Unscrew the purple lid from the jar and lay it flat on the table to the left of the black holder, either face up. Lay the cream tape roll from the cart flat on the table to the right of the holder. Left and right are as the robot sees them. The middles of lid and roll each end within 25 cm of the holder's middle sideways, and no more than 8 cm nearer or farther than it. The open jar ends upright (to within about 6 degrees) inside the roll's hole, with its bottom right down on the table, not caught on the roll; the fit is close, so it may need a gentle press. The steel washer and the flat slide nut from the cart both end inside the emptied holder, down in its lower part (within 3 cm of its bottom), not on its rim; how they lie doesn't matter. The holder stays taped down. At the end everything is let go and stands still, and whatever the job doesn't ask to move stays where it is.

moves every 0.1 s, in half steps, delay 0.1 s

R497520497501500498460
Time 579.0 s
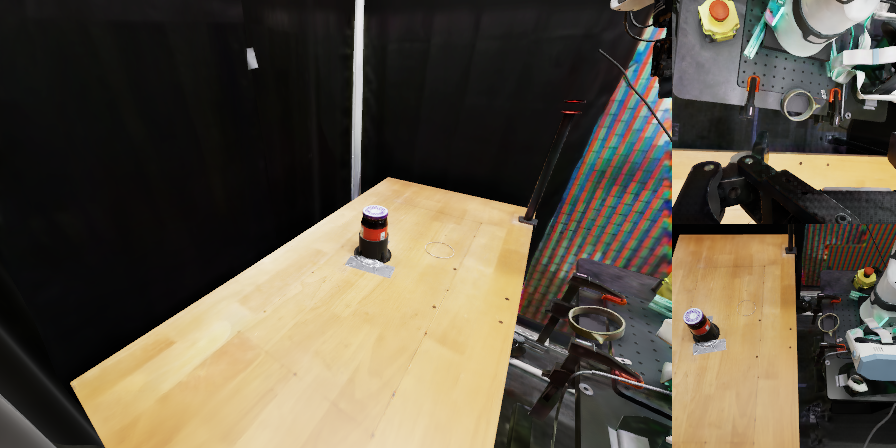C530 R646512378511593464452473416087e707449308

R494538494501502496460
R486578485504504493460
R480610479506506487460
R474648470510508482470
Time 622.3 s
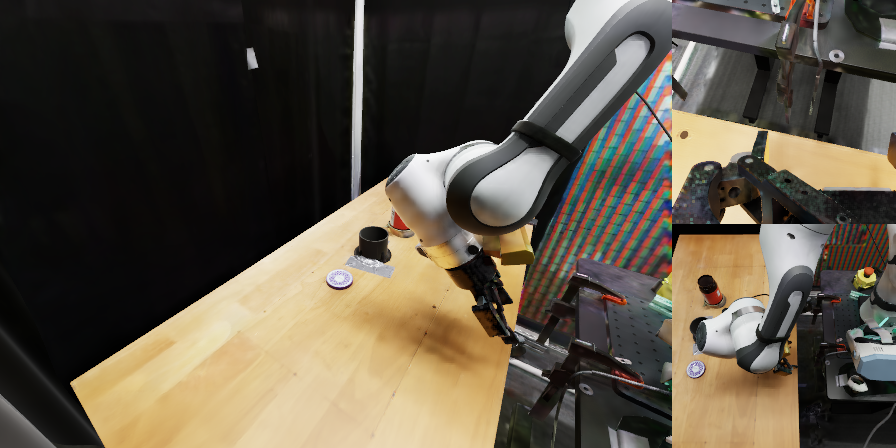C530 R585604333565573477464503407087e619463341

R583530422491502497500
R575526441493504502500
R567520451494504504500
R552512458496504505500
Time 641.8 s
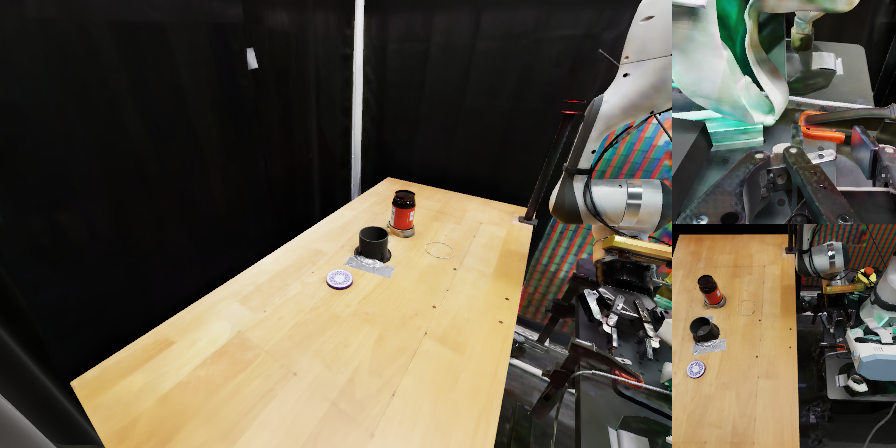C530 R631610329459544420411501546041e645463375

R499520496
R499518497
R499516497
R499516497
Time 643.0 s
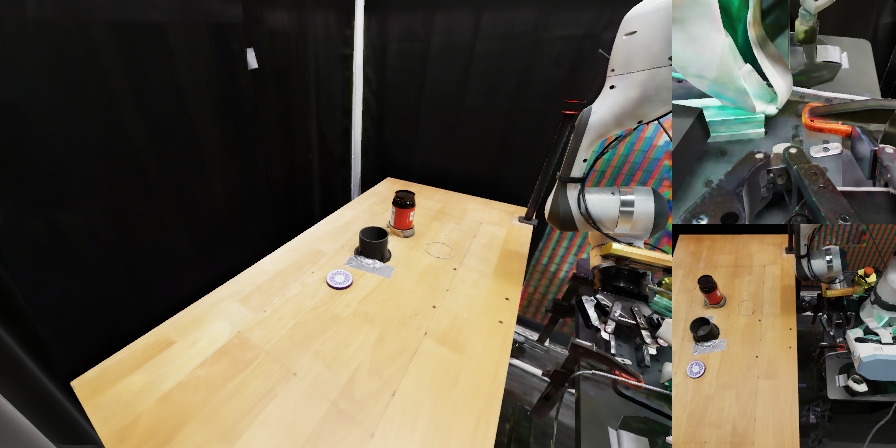C530 R631613328460544419410500544041e643467379

R500496500
R500496500
R500496500
R500496500
R500496500
R500496500503500499460
R500496500501500498460
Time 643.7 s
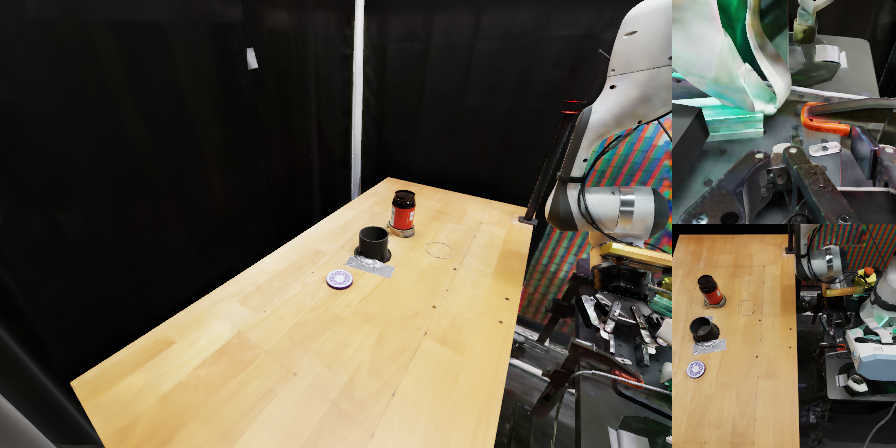C530 R631613328460544420410500545040e643467379

R501496498501500498462
R503496497501500498472
R503498497501500498476
R503498497501500498476
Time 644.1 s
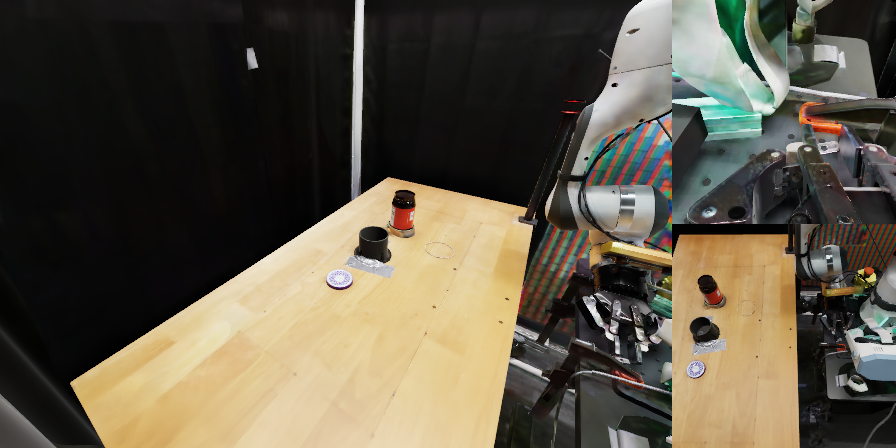C530 R630613328460544420410499544024e643466378

R501500498499500497476
hold
hold
hold
hold
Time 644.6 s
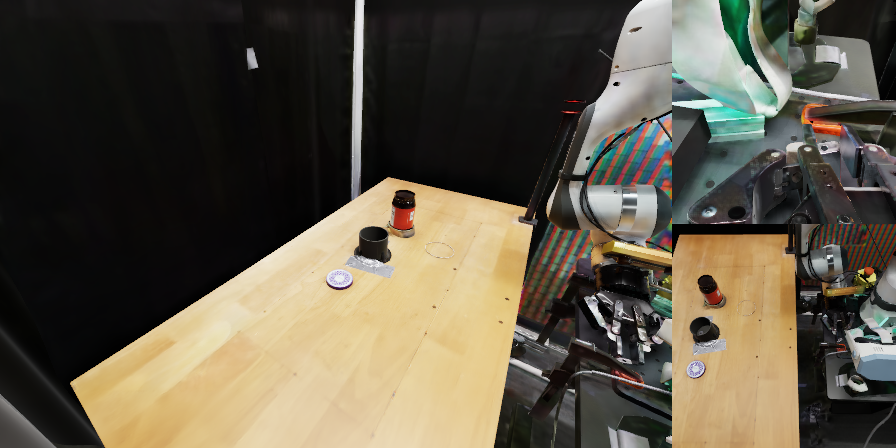C530 R631612328460544420410499545024e643465378

hold
hold
hold
hold
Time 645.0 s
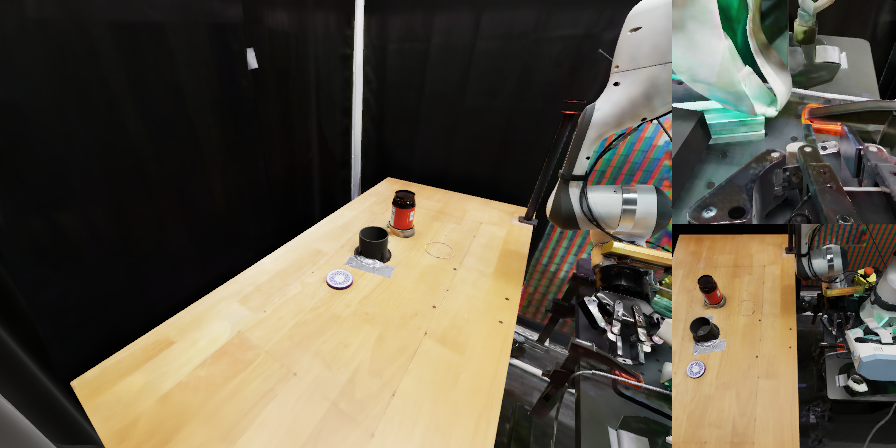C530 R631612328460544420411500545024e643465378

hold
R502488507
R506476515
R516462539
R530450561
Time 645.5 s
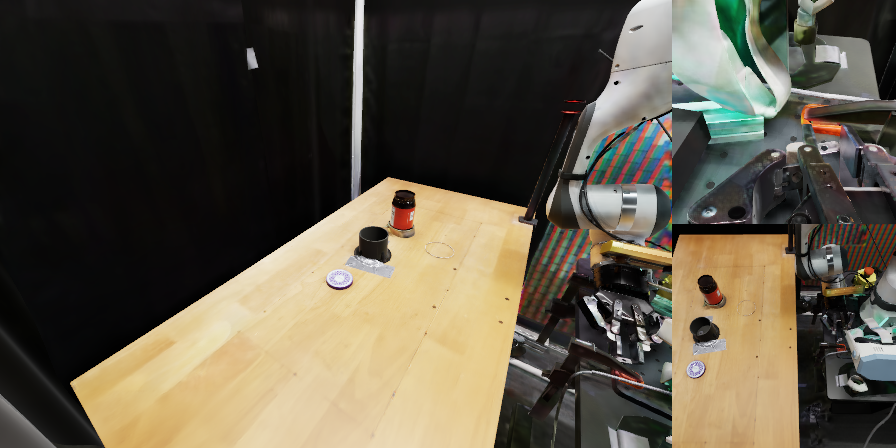C530 R631612329461545420410501544024e644464377

R546430591
R554416615
R542406634504500506490
R528402644508496507490
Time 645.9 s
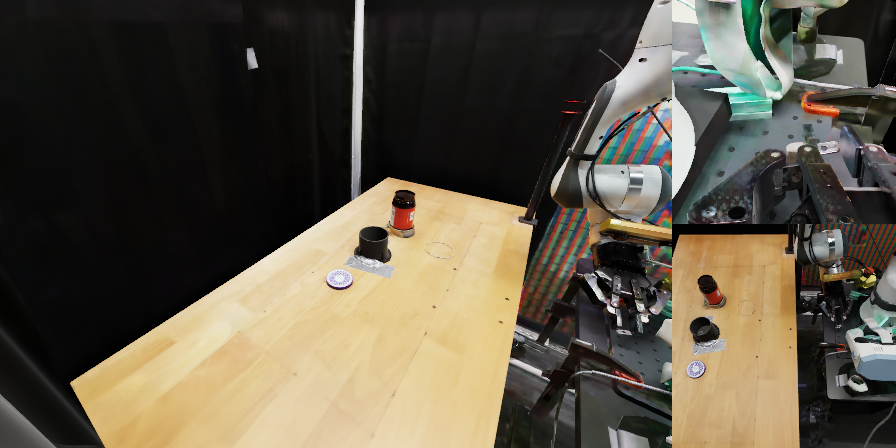C530 R637605341463545419409501542024e651458373

R472414630520482509490
R422426613528468509490
R372442592539454509490
R341452578544444508490
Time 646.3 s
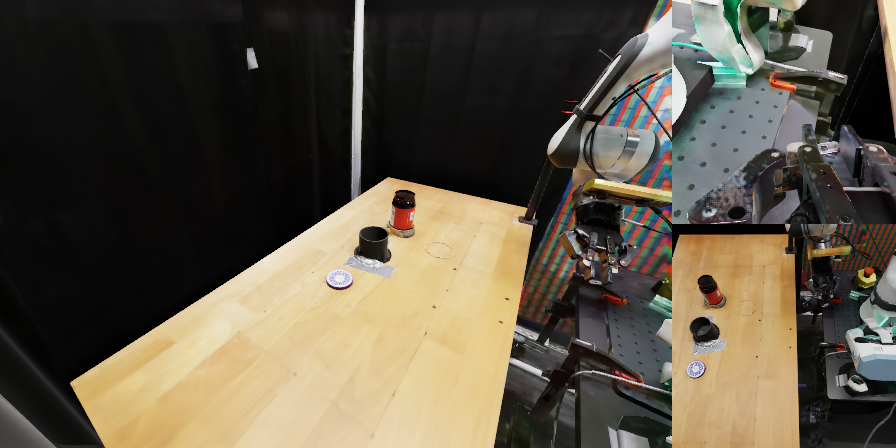C530 R630593363467555423406491533024e657450362

R327462575548440508490
R325468581552442509490
R329472589552442509490
R334476594552444509490
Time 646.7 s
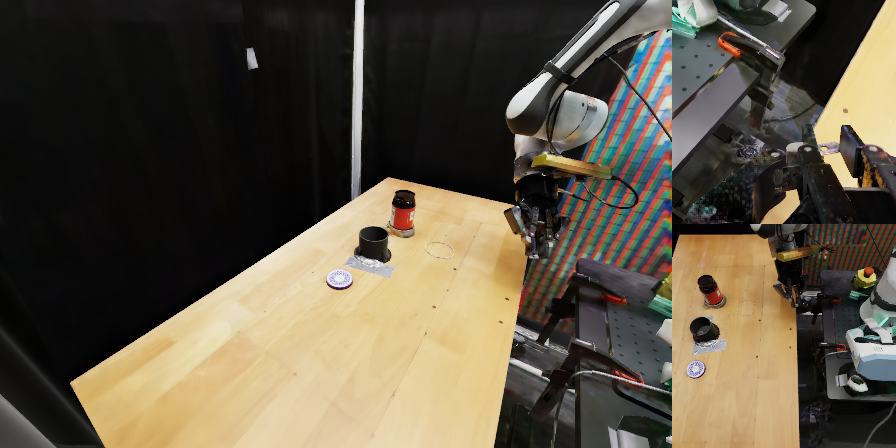C530 R602586373486573433402481500024e653447353

R334478601552444509490
R331484602552444509490
R328490605551444506490
R324498606551444506490
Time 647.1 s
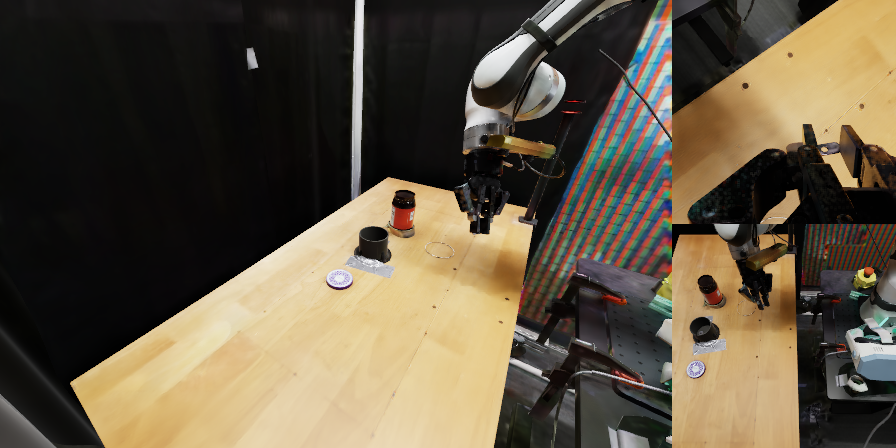C530 R575579385496589455408480467024e647448350

R323502608549444506490
R322504609549444506490
R332508606547448503490
R341510605546452503490
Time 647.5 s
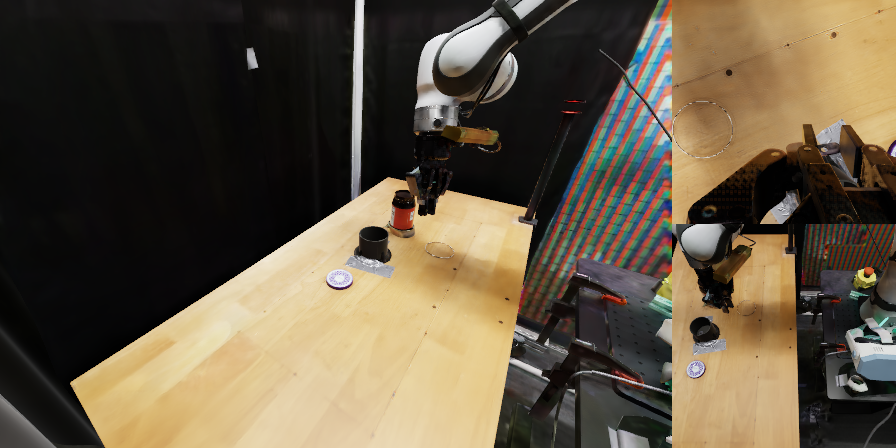C530 R551574395500597477420486442024e637453351

R365542594537458502490
R384572588532464500490
R425608572522474499490
R460630558514482496490
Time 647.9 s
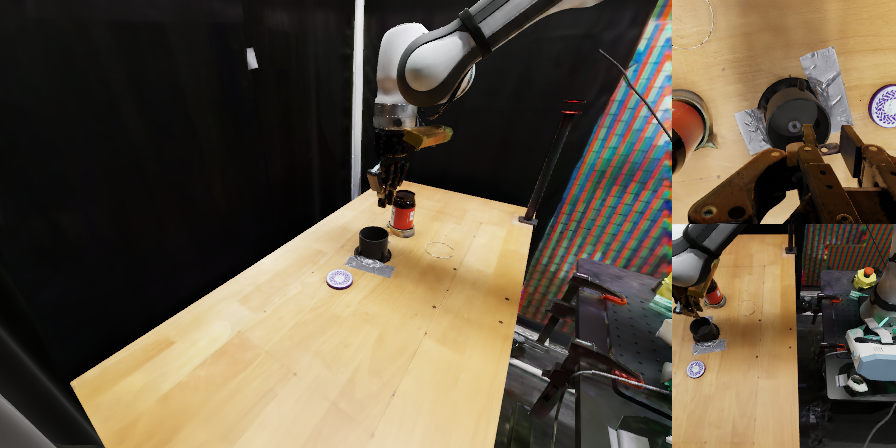C530 R529577405498600497433497426024e625462354

R486638548506488494490
R499634542504490493490
R503618537504490495490
R505604535504490495490
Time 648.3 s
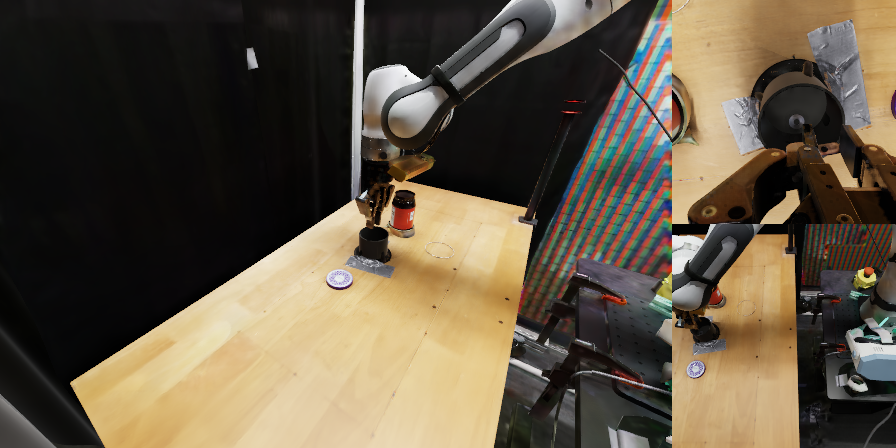C530 R526594407499600499434498425024e618471357

R508584532504490495490
R509568530501490496490
R509550528501490496490
R511538525501490496490
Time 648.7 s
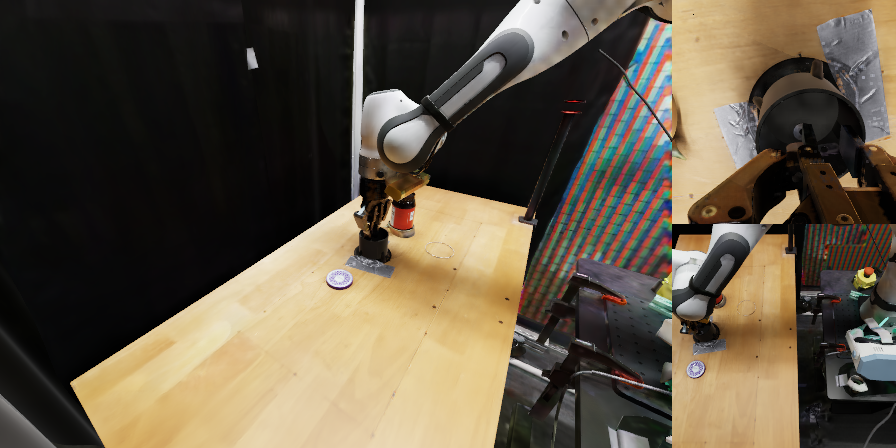C530 R526602408499600500434499425024e615475358

R511532523501492496490
R511528523501492496490
R512526521501492496490
R512526521501492496490
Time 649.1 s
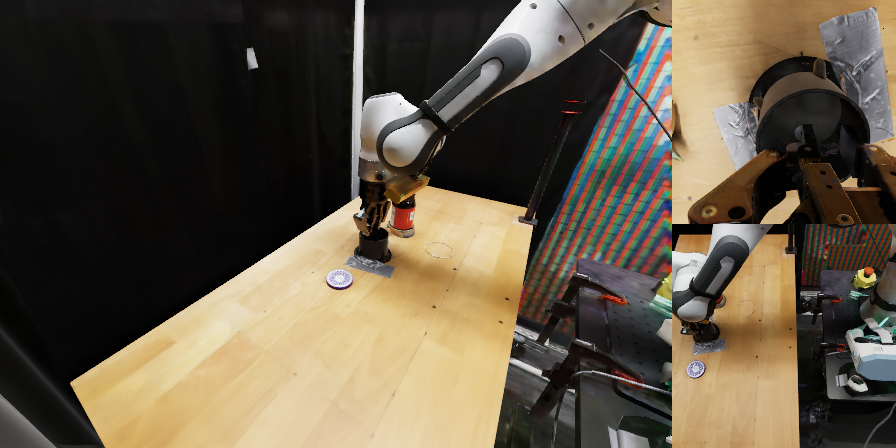C530 R525603408499600500435499424024e614477359

R512524521501492496490
R509518518501494496490
R504510512
R502502507
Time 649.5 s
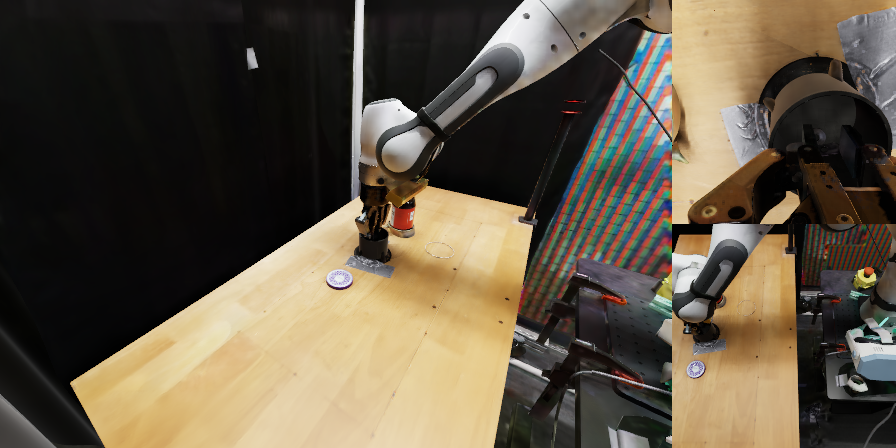C530 R527606411501600500437501422024e613478359

R500496500
R501494498
R503494497
R504496495
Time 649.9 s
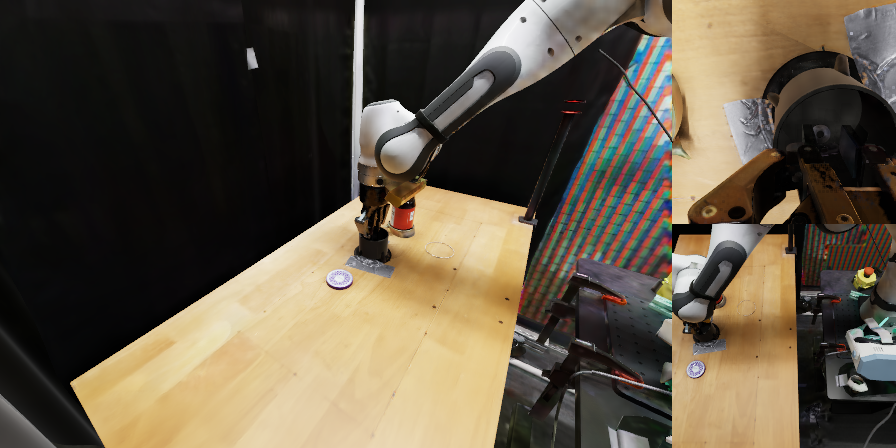C530 R526606411500600501438501422024e613479360

R506496496
R506496496
R504496495
R504496495
R503496497
R501496496
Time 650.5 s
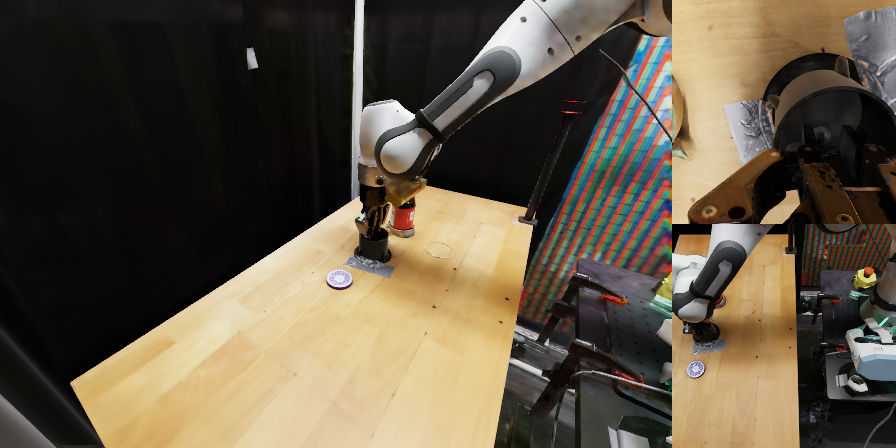C530 R527606411501600501438501422024e613479360

R501496496500502500514
R501496496500502500509
R501498496500502500509
hold
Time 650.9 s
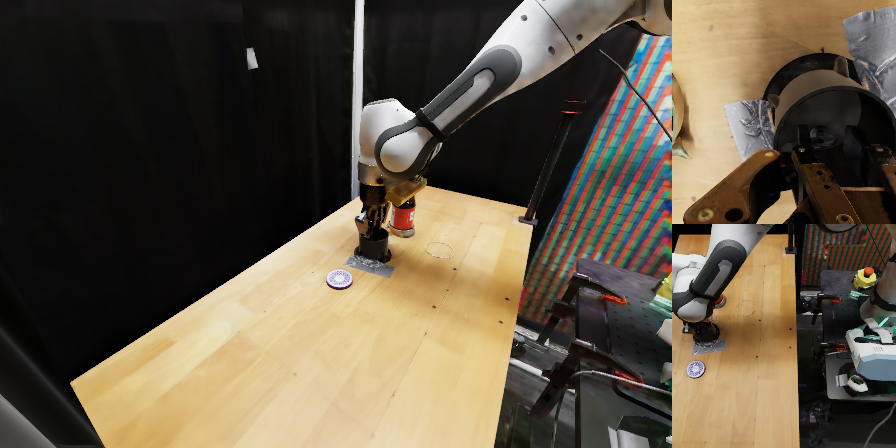C530 R527606411501600501438501422032e613479360

R503482497
R503466497
R503440497
R503422497
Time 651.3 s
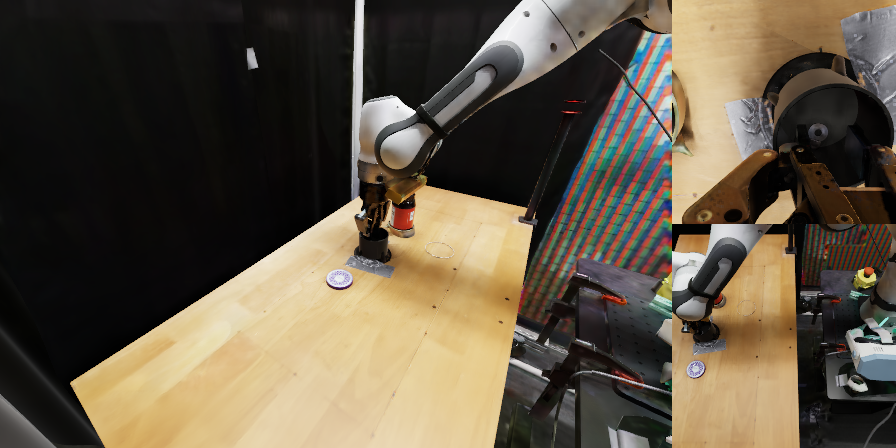C530 R526603411501600500438501422033e614477359

R499408502
R496400505
R489404513
R480412521
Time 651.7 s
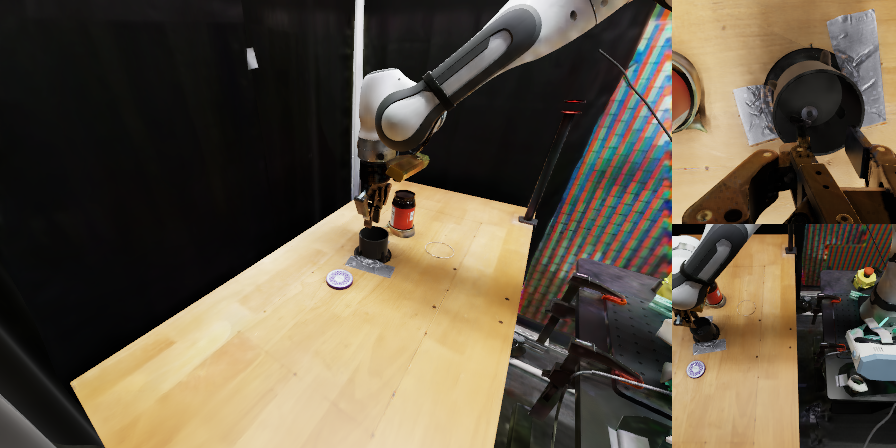C530 R526590411501600500438500422033e617472358

R475428525
R473442529
R476462528
R479474525
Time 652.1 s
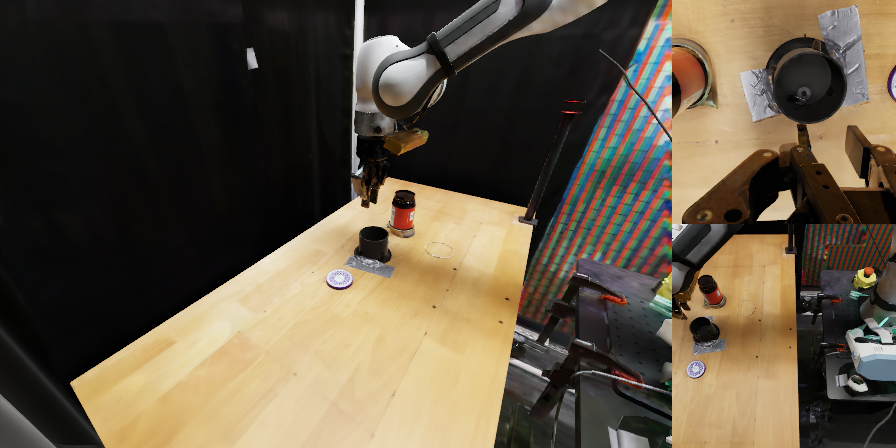C530 R523577413501600500438500422033e619469357

R483488520
R486500516
R489508513
R491512514
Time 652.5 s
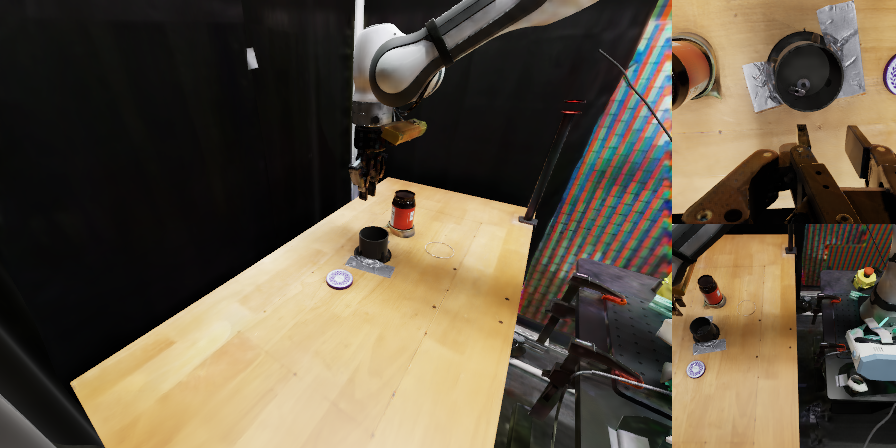C530 R522573414501600500438500422033e619469357

R491512514
R490512511
R491508509
R492504504
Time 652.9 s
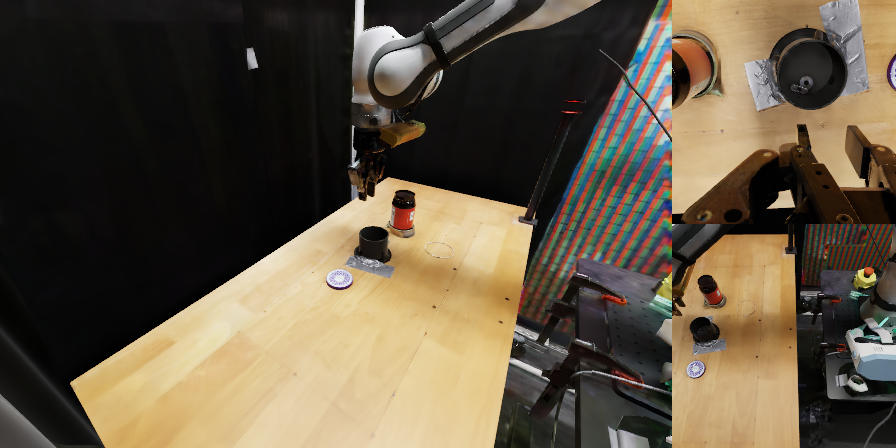C530 R522574415501600500437501422033e619470358

R496500501
hold
R501496498
R503498497
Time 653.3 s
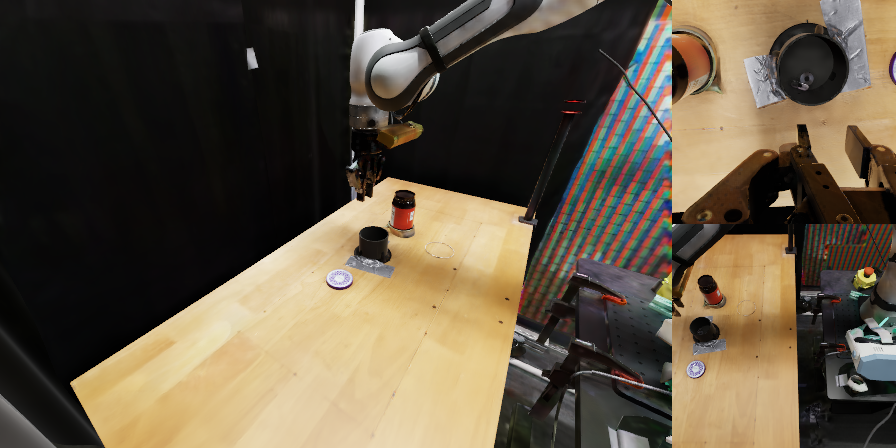C530 R521575416501600500437501422033e618472358

R503498497
R503500497
R503500497
R503500499
R504500499
R504500499
hold
R503500497
R503500497
R503500497
R503500497
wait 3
R501496498
R500496500
hold
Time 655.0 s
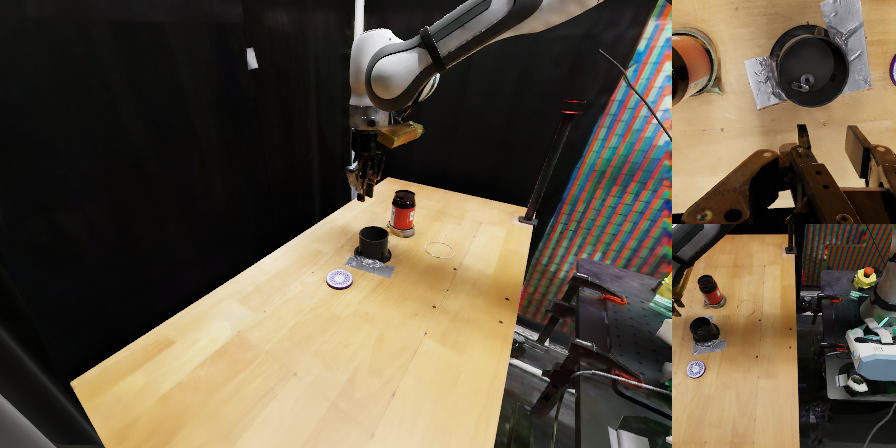C530 R521575415501600501437501422033e618471358

hold
hold
hold
hold
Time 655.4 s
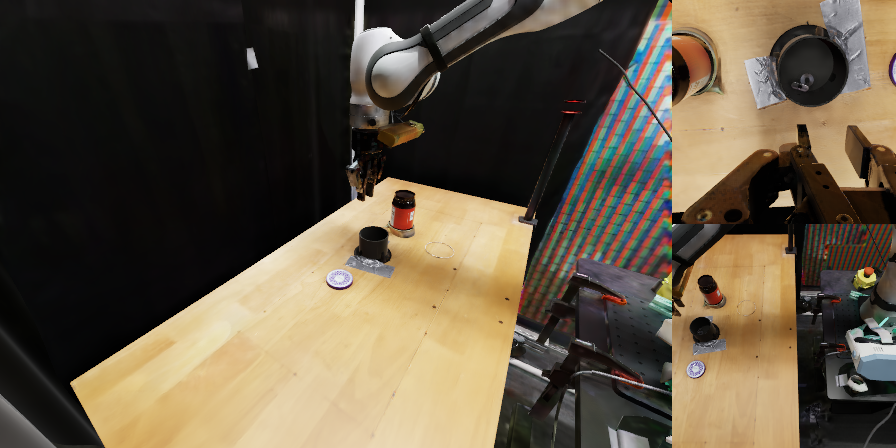C530 R521575415501600501437501422033e618471358

done
